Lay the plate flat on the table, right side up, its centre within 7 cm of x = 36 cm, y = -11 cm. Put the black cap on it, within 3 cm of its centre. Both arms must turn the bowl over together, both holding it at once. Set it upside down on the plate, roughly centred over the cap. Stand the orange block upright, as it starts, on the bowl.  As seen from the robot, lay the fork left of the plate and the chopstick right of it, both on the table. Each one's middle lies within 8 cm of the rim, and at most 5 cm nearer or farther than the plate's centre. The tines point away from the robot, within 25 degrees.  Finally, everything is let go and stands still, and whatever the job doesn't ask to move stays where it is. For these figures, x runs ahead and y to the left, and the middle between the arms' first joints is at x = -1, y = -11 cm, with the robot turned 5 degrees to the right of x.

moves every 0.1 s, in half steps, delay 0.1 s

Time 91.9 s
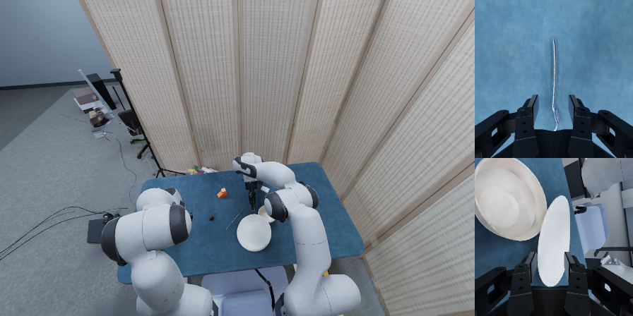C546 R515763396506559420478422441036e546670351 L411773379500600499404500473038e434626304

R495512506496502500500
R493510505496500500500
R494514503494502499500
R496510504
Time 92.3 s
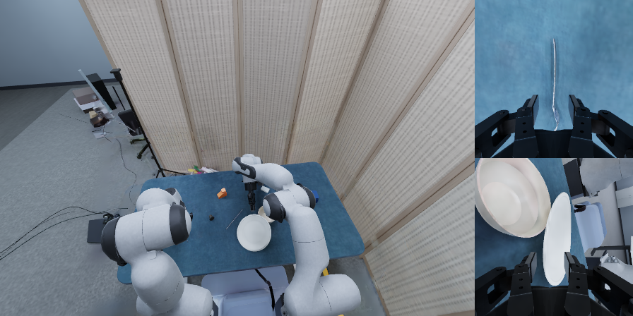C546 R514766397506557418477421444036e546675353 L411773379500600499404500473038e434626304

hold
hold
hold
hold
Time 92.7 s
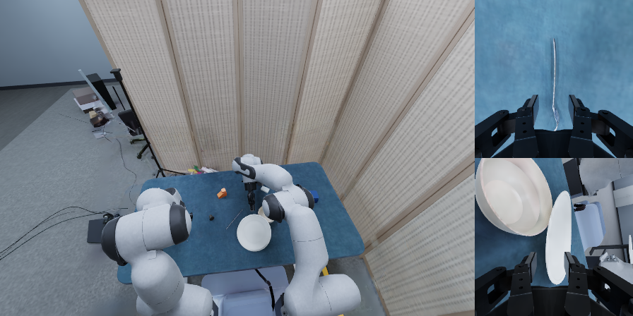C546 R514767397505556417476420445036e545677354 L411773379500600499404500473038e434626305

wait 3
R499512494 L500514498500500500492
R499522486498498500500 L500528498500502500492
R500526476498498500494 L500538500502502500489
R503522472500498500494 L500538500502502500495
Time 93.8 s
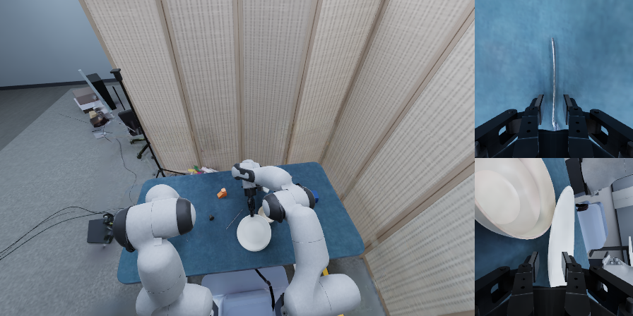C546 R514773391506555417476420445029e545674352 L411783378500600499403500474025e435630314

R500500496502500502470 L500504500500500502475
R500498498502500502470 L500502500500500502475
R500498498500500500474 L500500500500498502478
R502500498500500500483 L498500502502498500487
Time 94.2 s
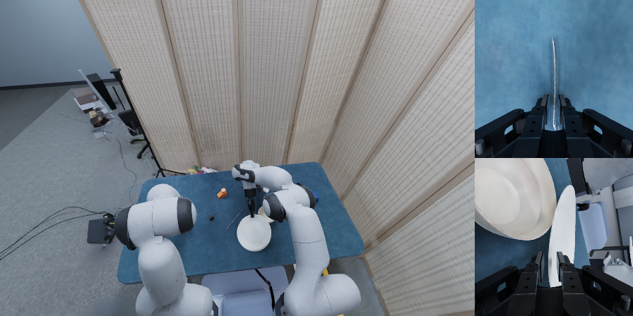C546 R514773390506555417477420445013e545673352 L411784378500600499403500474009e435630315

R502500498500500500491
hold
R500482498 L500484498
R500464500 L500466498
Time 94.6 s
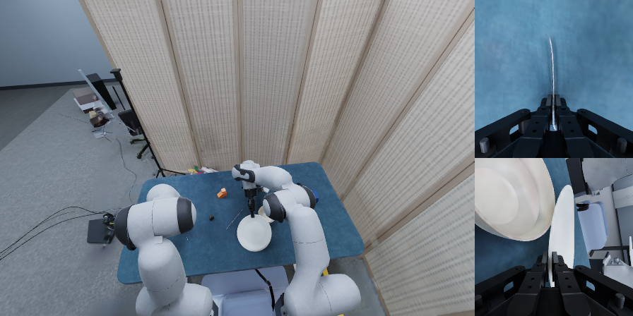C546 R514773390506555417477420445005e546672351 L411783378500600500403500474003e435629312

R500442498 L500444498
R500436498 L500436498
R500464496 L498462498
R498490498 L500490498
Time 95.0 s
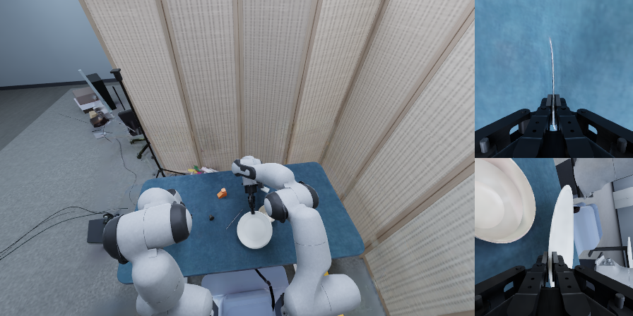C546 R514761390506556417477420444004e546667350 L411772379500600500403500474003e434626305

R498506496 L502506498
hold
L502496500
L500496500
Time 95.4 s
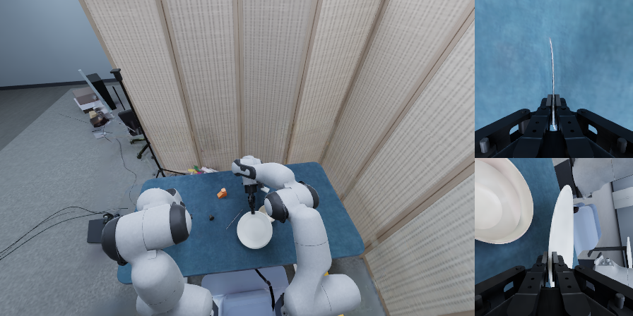C546 R514762390506555417477420445004e546667349 L411773378500600500403500474003e434626304

hold
hold
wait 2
R492508499495502508496 L521494494500502500497
R482514498491506513496 L539490489500504500497
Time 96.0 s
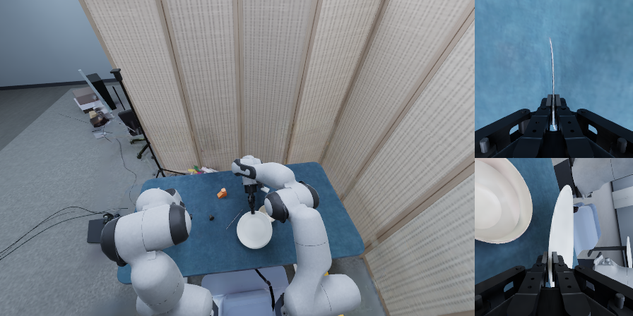C546 R514762390505555417478419445004e547668350 L411773378500600500403500474003e434626303

R472526497486508521496 L558488483500504500497
R466528497486510527496 L560490483500504502497
R468538497494508524496 L560494483500506502497
R474548498502506518496 L560494483
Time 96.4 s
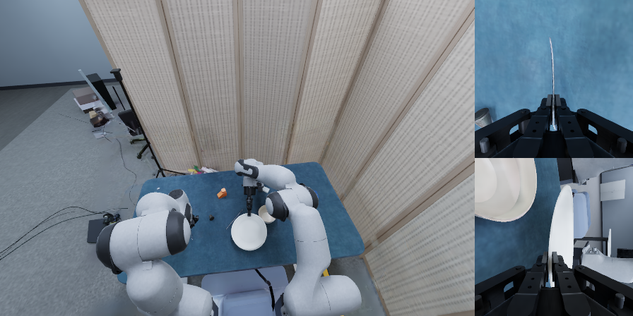C546 R508767389492547412488412454004e549674353 L423771375500600500403500478003e435624298

R484550499513504509496 L558498483500504500497
R492546497520502502496 L558498483
R502530498518500498496 L562500483500504500497
R504520496510498497496 L562500483500506500497
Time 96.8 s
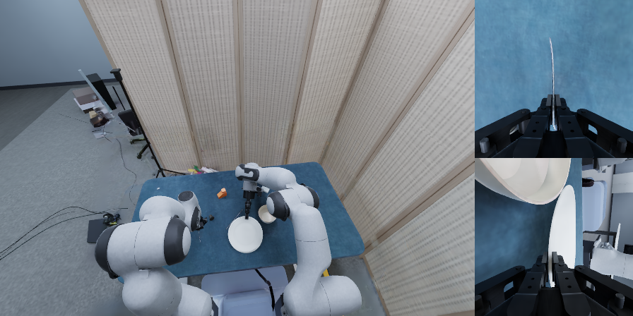C546 R505776389486555418491417446005e549673353 L437770371500600499402500481003e436623294

R504522500 L560500483
R504522500 L560500485502504500497
R502516500502498500514 L562500483502506502497
R502512502502498500512 L562500483
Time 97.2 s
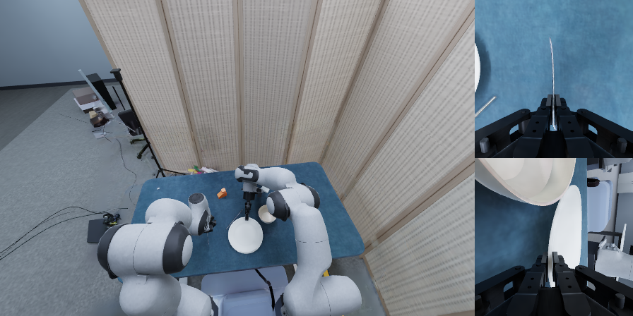C546 R505778388486556418491417445006e549672352 L448770367500600500401500485003e438622292

R502512502502498498511 L560500483500504500497
R504506500 L560502483
R506496523 L554518485500504500497
R508490543 L551530487
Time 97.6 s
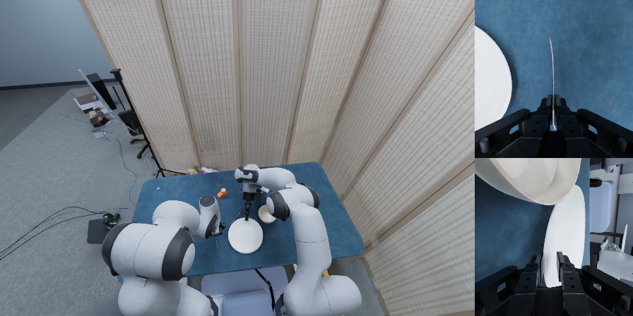C546 R505779389487557419491418444017e549673353 L460771364500600499401500488003e441622292

R509474553 L533550493
R510464547 L518556500
R511450535504496500500 L504544504
R511446529506494501500 L504528504
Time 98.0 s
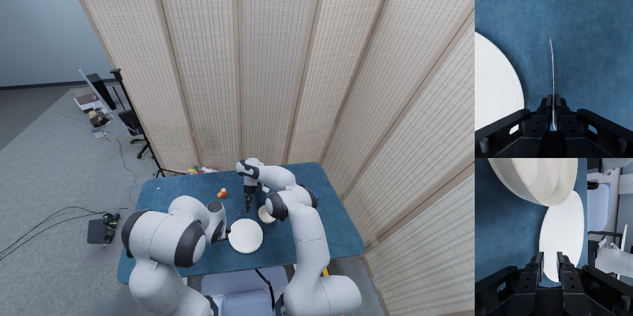C546 R507773398487557419491418443017e549677354 L466780362500600499401499489003e446625300

R521466516516488501505 L504510502
R531490511524484502505 L502508502
R536504505530480501506 L502506502500502500521
R538502503530480503500 L502506502500502500521
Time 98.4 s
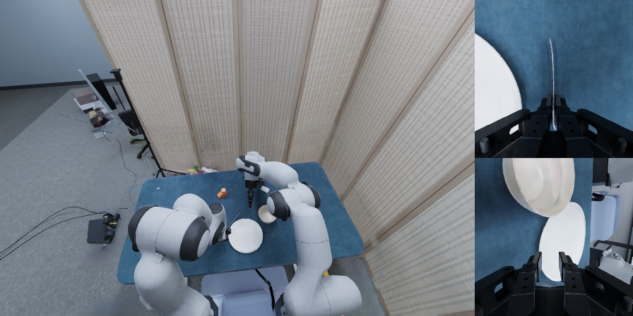C546 R512767403495569428500428431023e550667350 L466783362500600499401500490004e448626303

R537500507532480503500 L502504502500500500519
R540502506532480503500 L502504502500500500511
R538502505532480503505 L502480502
R536502505530480503505 L502456502
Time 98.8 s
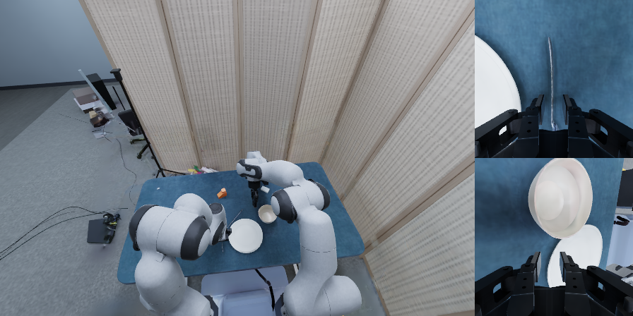C546 R519766405501583444511444418026e551654342 L466783362500600499401500490024e447626303

R538502505530480503505 L493440511500494500500
R537500507530480503500 L484444523500490500500
R535500507530480503505 L474476542500484500511
R535500507530480503500 L469496555498478502511
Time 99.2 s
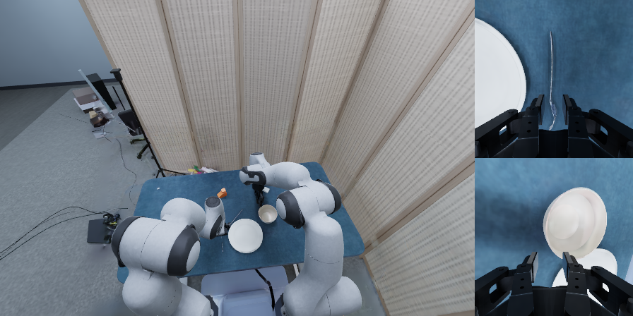C546 R526766407506593464525463410033e553643333 L464772366500600500401500484025e443623295

R530502505524484502500 L469508559498478502515
R524502502520488502500 L470508562498478500507
R512500503510494501500 L471504558500478500513
L469506555500478500507
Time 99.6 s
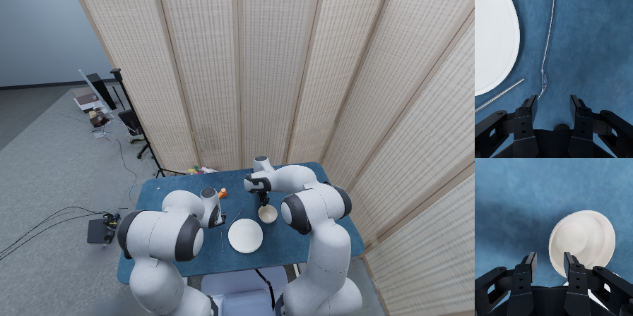C546 R531766408507598480535478409035e555637326 L458772378500600500405500468042e444625302

L483504535500488502506
L487504529498490500508
L485502529500488500508
L481504536500488500505
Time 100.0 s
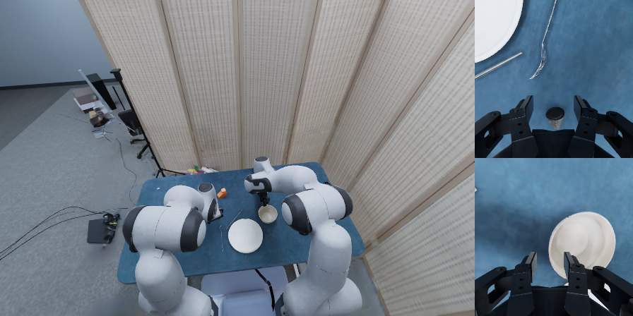C546 R531766408507598480535479409035e555637326 L453773387500600500410500456056e444627307

L488504523498492502500
L494504518498492500505
L492502517500492500505
L489504515
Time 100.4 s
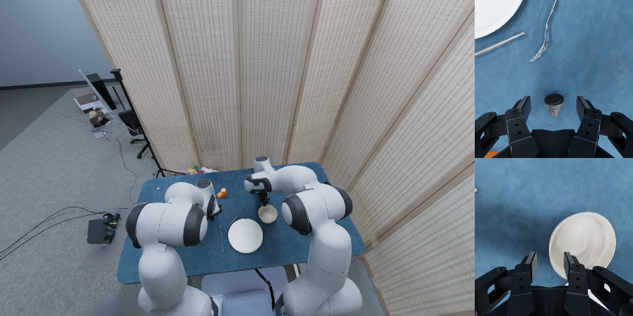C546 R531766408507598480535479409035e555637326 L451773391500600500413500451059e444629310

L493504513500496502500
L495502514500494500500
L493502513
L493502511500496500500
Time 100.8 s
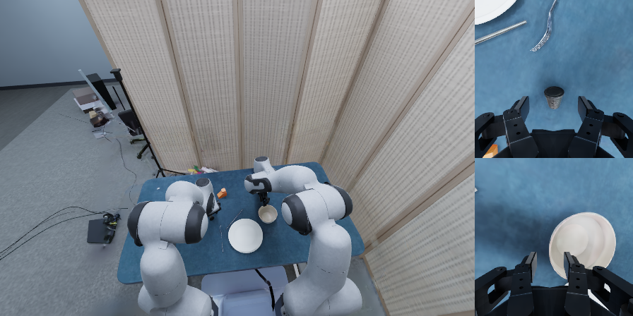C546 R531766408507598480535479409035e555637326 L449774394500600500415500448061e445629312

L495502508
hold
hold
hold
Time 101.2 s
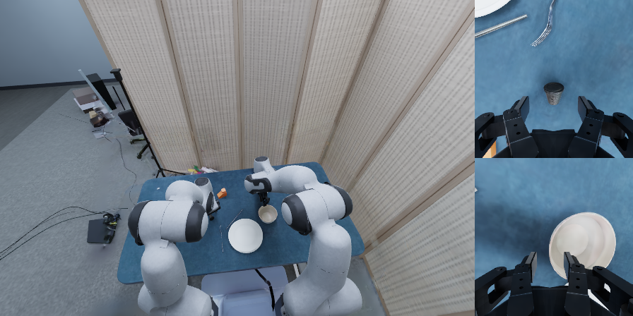C546 R531766408507598480535479409035e555637326 L448774395500600500415500447061e445630313

R500514496 L500512502
R503526494 L500524502
R505538494500500500495 L500534504500498500491
R504538496500500500495 L500534504500500500491
R502528496 L500526504500500500493
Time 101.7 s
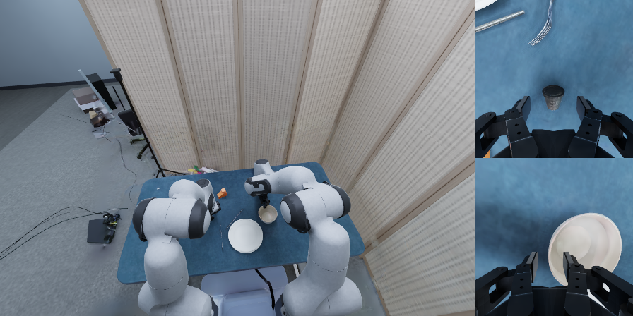C546 R532771407508598480535478409031e555639328 L448779395500600499416500446055e446632317

R500522496 L500520502
R500512498 L500514502
R500508498 L500510502
R500504500502500500470 L500504502500500500460
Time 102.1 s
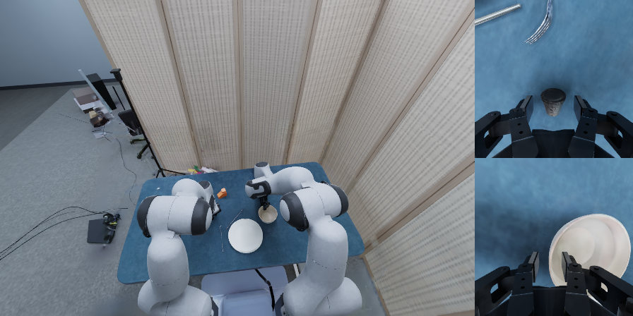C546 R532776407508598479535478409030e555640330 L448783396500600499416499446051e446634320

R500502500502500500470 L502502500500500500460
R500502500502500500474 L502502500500500500460
R500500498500500500482 L500502500500500500460
R500500498500500500491 L500502500500500500469
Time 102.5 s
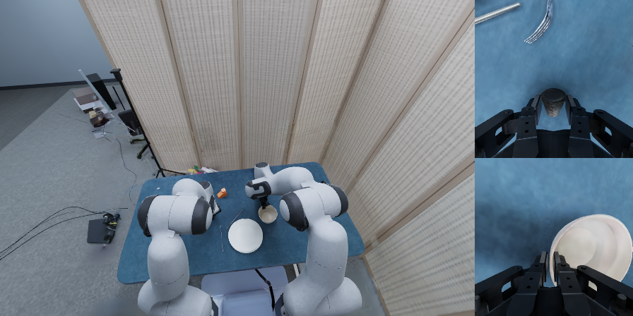C546 R532776407508598480536479409007e555640330 L448783396500600499416499446029e446634320

L500502500500500500472
R500480498 L500482502500500500472
R500458498 L500464502500500500472
R500434500 L500440498
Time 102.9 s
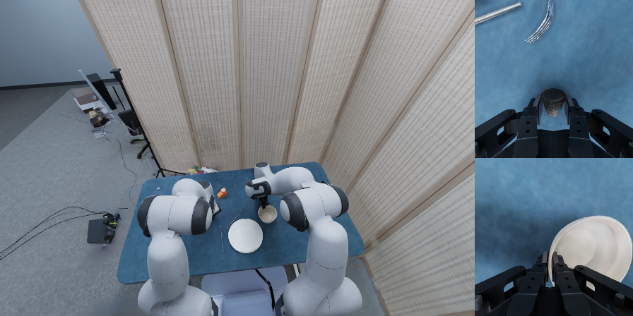C546 R533774407508598480536479409004e555639329 L448781396500600499416500446028e446634319

R498430498 L498434496
R498462498 L499462494
R498492500 L498492496
R498508500 L498508496
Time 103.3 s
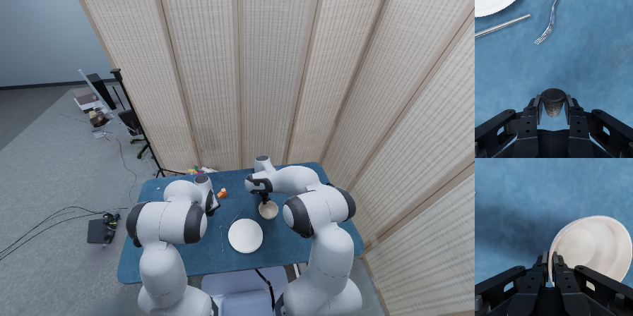C546 R533763406508598480535478409004e556635323 L448772396500600499416499446028e444629312

hold
R500496502
hold
hold
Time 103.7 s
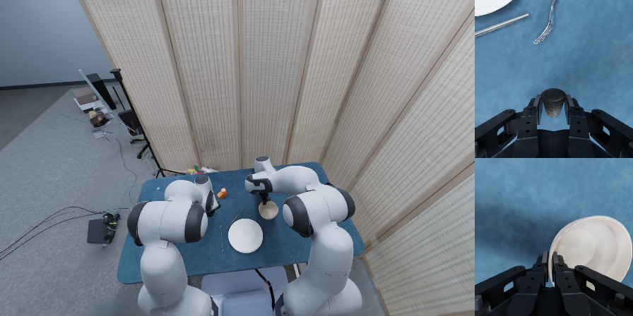C546 R533764407508598480536479409004e556635324 L448772396500600499416500446028e444629312

hold
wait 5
R490482499504494504496 L517500491500492500490
R480466498505486509496 L536500481500484500490
R470448495509480515496 L553502471500480500490
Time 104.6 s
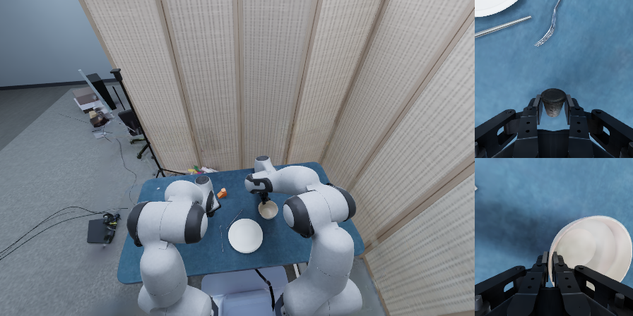C546 R530760407505598482541482411004e556634321 L452772394500600499419499441028e445629311

R466446493509478517496 L555502471502476500490
R466444495511478517496 L555502471502476500490
R466444493511478515496 L557500469502476500490
R466444495511476515496 L557502469500474500490
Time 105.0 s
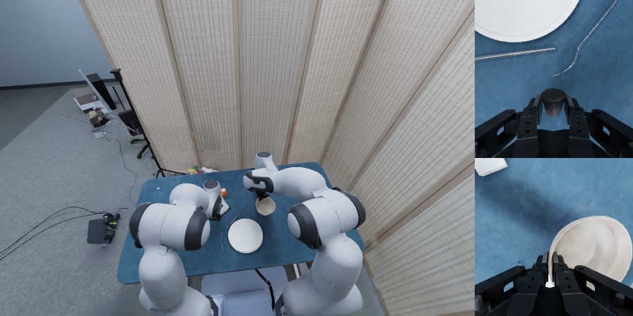C546 R524749406497599489556492417004e556629313 L462772388500600499430499429028e447628308

R468444495509476517496 L555502471500474500490
R468444495509478517496 L555502471500476500490
R468444493509478517496 L555500471502476500490
R466444493511476515496 L555502469502476500490
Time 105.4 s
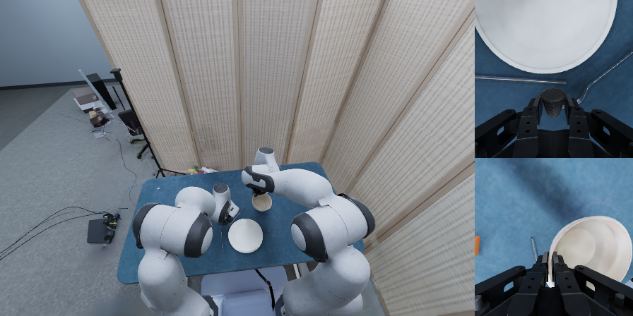C546 R517736405487599494570505429004e556625304 L474773381500600499445499417028e450627305

R464444495511476517496 L555502469502476500490
R466444495509478517496 L557502469500474500490
R468444495509478517496 L557500471500474500490
R468442495509476515496 L555502471500476500490
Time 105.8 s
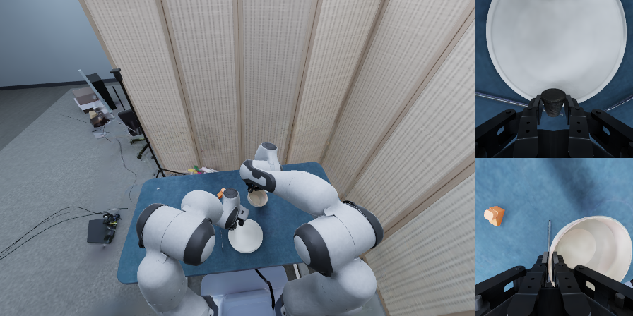C546 R508722404474597499581521445004e556623296 L487773374500600499464499407028e453627303

R466442495509476515496 L555502471500476500490
R464442495509476517496 L555504471500476500490
R466442497509478517496 L557508471500476500490
R468442495509478517496 L540528481500482500490
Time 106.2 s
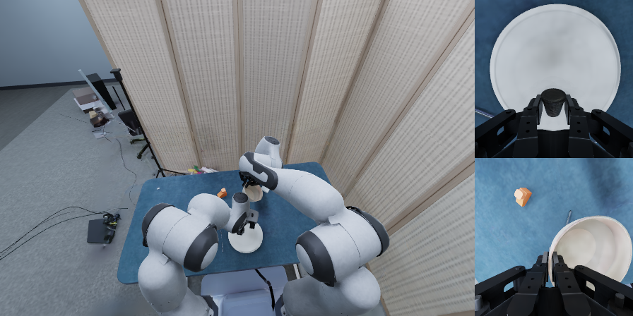C546 R502711403464593500586533461004e556622292 L497773368500600499480499402028e456627302

R466442495509476517496 L525548490502490500490
R466442495509476517496 L506546501
R468442497509478515496 L506530503
R468442497511478515496 L506510505
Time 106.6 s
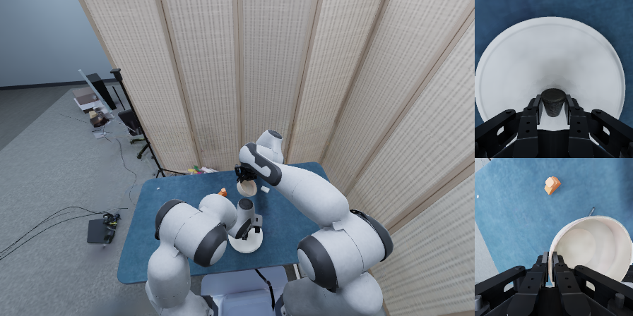C546 R494698402453588499587545479004e556622290 L501781365499600500487500401028e461630306

R466442495511476517496 L504508502
R466444497509476517496 L502508500498500500522
R468442499507476517496 L502506502500500498522
R472450499507480513496 L502504504500500498522
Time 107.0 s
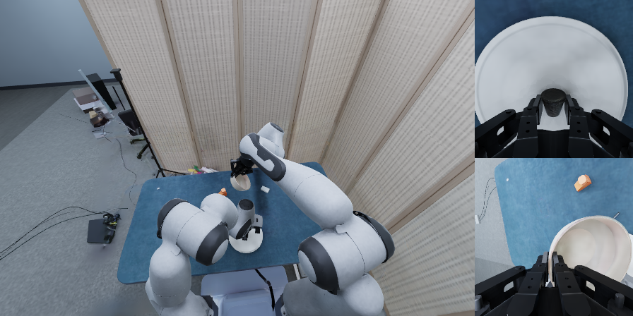C546 R487686401443582496582557499004e556622289 L502782365499600500487500401031e462631306

R476460500507484511496 L502504502500500498515
R488482501503492506496 L502480500500500500507
R498496502 L504456500
R504504504 L500432500498500496500
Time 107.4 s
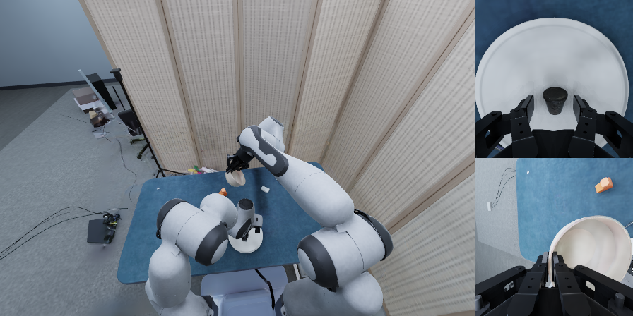C546 R483679400439579493578562509004e556622290 L502778366500600500487500401050e459629304

L496430502499500494500
L489446509498500480500
L489460513499498470500
L484468517499498462500
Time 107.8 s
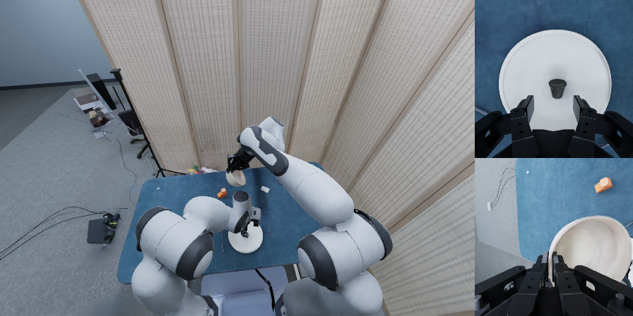C546 R483679401439579493578562509004e556622290 L501766368509600499487501401050e452625296

L486466519499498462500
L490462519500498460500
L486462519500500460500
L486462521500500458500
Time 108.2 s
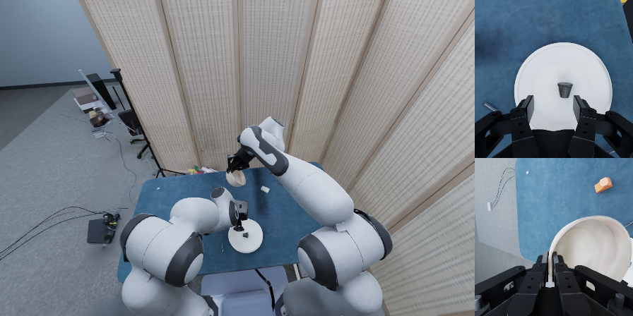C546 R483679401439579493578562509004e556622290 L498759371536593499490503401050e446623292

L488462523500498458500
L486462525502498460500
L486464523501498462500
L486462523500498460504
